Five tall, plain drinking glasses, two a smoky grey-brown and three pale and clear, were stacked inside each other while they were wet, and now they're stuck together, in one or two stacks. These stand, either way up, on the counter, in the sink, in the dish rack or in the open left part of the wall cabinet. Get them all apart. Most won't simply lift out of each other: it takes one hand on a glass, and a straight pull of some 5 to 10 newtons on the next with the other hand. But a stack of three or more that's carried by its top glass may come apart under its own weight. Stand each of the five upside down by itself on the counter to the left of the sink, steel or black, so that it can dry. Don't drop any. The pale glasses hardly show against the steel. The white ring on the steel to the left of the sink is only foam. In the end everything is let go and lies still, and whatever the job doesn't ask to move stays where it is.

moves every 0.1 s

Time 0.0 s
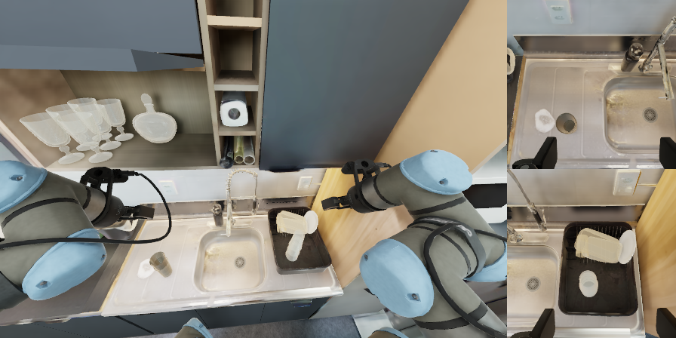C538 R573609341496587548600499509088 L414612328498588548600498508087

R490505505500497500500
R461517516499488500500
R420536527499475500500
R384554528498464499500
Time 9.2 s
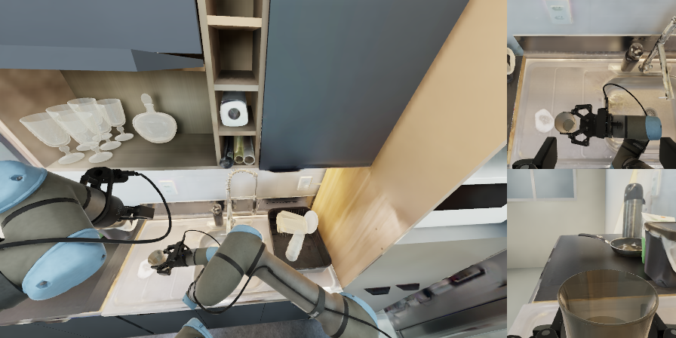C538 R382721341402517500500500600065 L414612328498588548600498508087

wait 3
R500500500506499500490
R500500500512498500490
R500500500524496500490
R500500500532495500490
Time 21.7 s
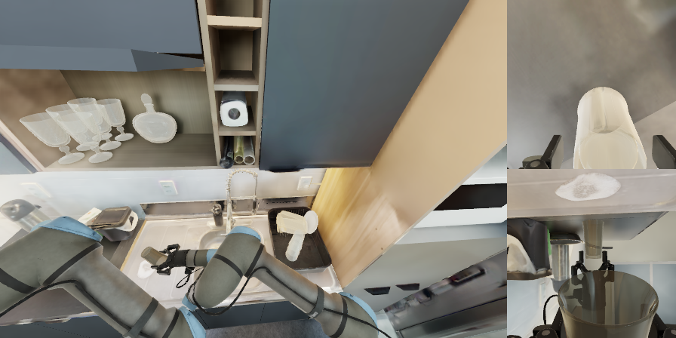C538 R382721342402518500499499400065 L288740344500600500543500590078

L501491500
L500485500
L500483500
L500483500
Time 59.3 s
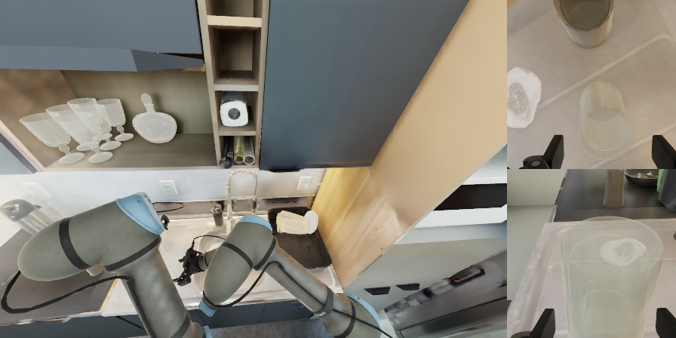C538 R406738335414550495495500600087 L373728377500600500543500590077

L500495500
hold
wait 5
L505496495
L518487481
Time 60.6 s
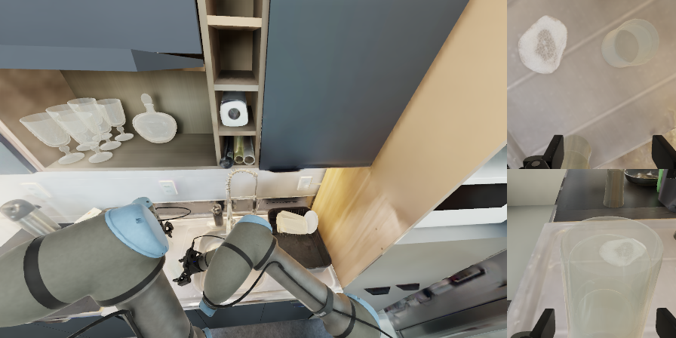C538 R406738335414550495495500600087 L392716356500600500543500590077

L561479427
L551487438
L534494459
L516498481
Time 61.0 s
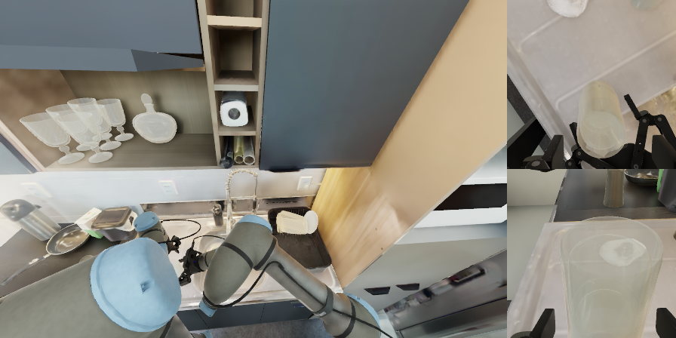C538 R406738335414550495495500600087 L408711336500600500543500590077

L504500495
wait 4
R500505500
R499509500
R499513500 L500504500
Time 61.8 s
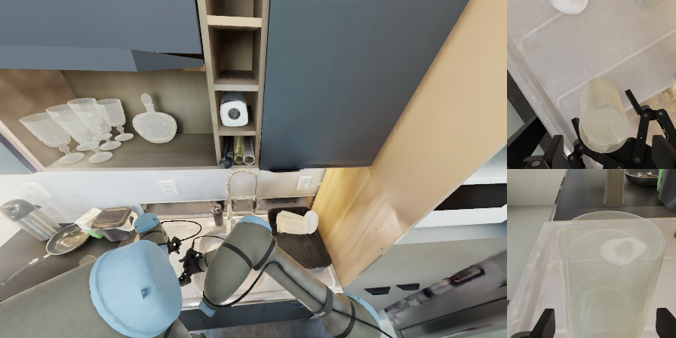C538 R405740335414550495495500600087 L409711335500600500543500590077

R500515500 L500508500
R500516499 L500513500
R500517499 L500514500
R499516499 L500514500
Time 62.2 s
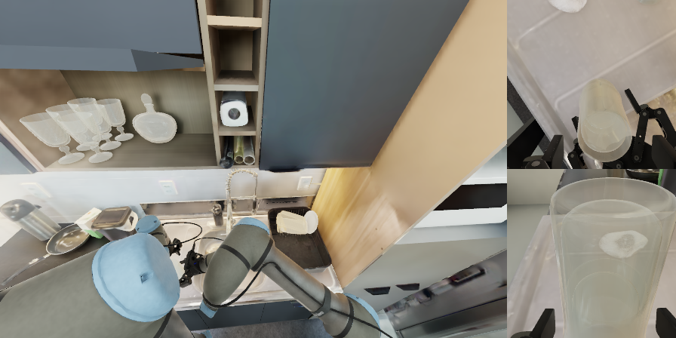C538 R405744335414550495495500600087 L409715335500600500543500590077

R499516499 L500514499
R499516499 L500514499
R500517499 L499515499
R500515499 L499514500
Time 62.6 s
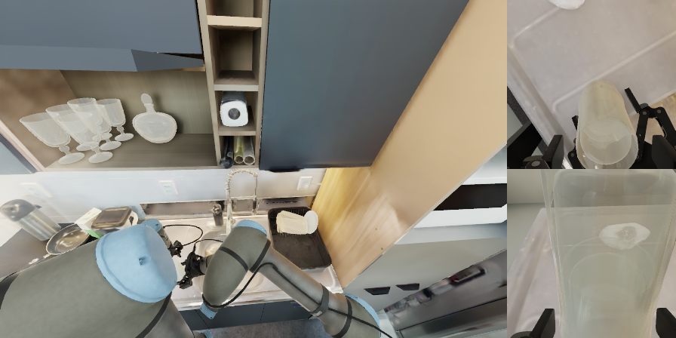C538 R405750335414550495495500600087 L409720335500600500543500590077

R500514499 L499514500
R500510499500500500460 L500513500
R500507499500500500460 L500512499
R500503499500500500460 L500508499500500500460
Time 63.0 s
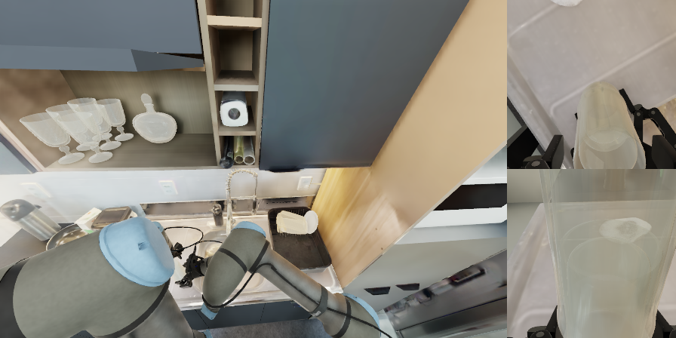C538 R405752335414550496495500600068 L409725335500600500543500590077

R500502499500500500460 L500504500500500500460
R500502499500500500460 L500501500500500500460
R500502499500500500460 L500501500500500500460
R500502499500500500460 L500501500499500500460
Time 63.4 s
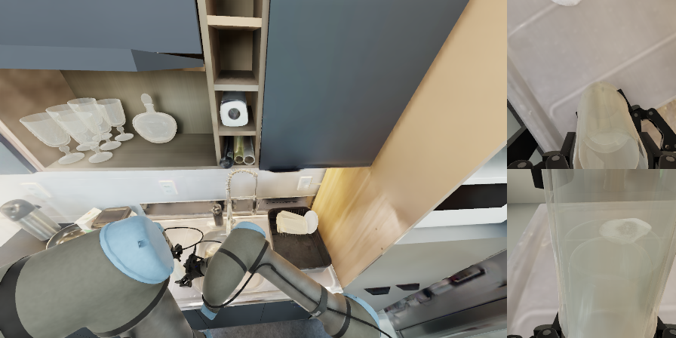C538 R405752335413550496495500600064 L408725335500600500543500590057

R500502499 L500501500499500500460
R500502499 L500496500499500500460
L500491499
R501502500 L500486499
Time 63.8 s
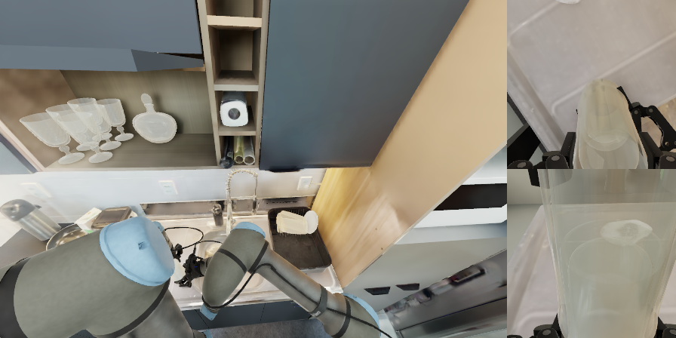C538 R405752335413549496495500600064 L409725334501600499543501590057

R502503501 L499483502
R501502501 L499483502
R501502500 L499482502
R501502500500500499523 L499482501
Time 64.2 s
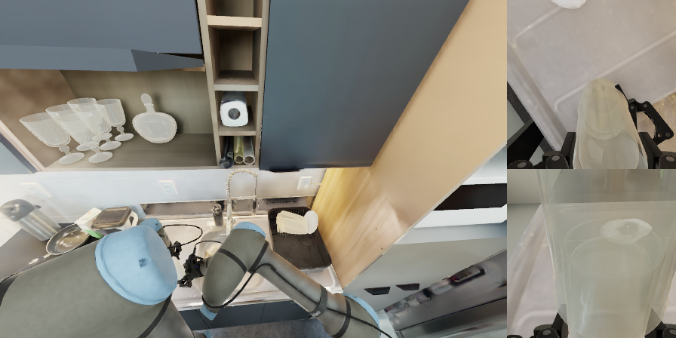C538 R405752335413550496495500600064 L409718335500600499543501590057

R501501500500500499523 L499483501
R501501500500500499523 L499483501
R500499500500500500518 L499483501
R503496500500500501505 L499482501
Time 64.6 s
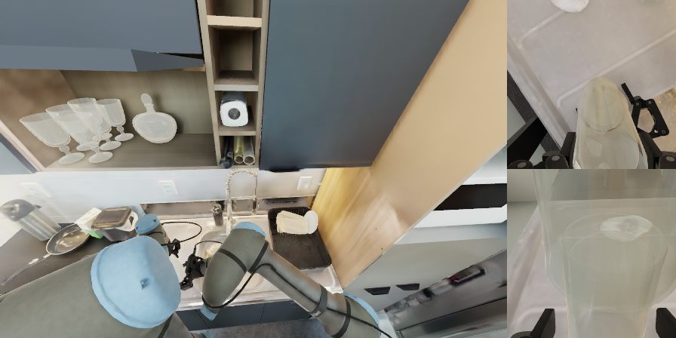C538 R405753335414551496495500600087 L409712335500600499543501590057

R506493501 L499483501
R510491501 L499483501
R511489502 L499483501
R511489501 L499482501
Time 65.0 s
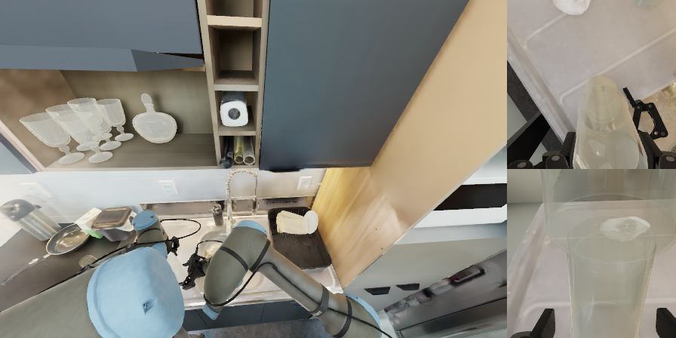C538 R409751335414550496495500600088 L409707335500600499543501590057

R511489501 L499482501
R511490501 L499484501
R511490501 L499486501
R508491501 L499491501
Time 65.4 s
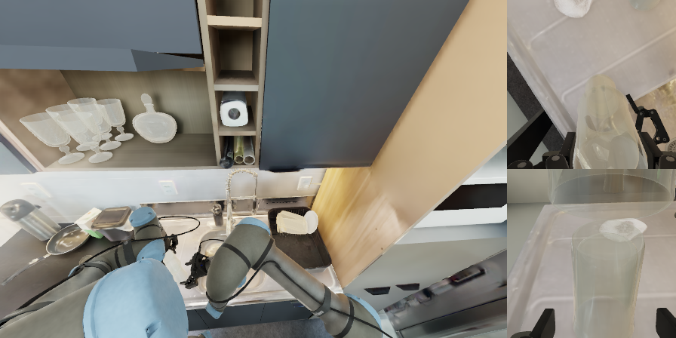C538 R413748335414550496495500600088 L409702335500600499543501590057

R506493501 L499495501
R504495501 L499498501
R503495501 L499498501
R502495501
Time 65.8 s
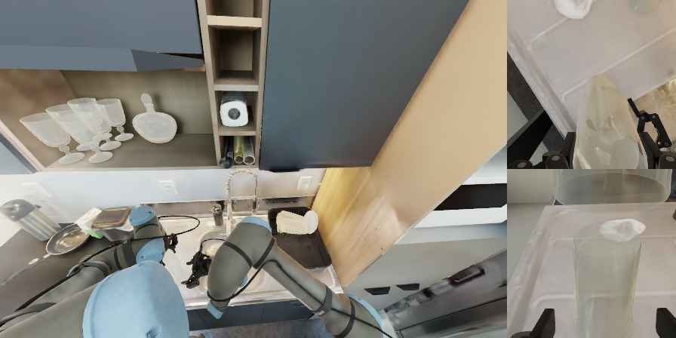C538 R414747335414550496495500600088 L409701335500600499543500590057

R502495501
R503496501
R502496500
R502496500
